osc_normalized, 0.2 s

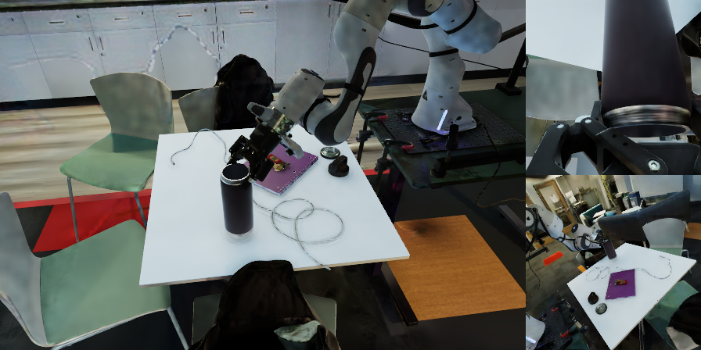R 752 307 212, 65 26 -71, -38 93 0, 86. Camera 813 1122 860, -13 -78 -61, -99 17 0

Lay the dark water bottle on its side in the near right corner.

[0.001, -0.001, 0.007, 0.000, 0.000, 0.000, -0.03]
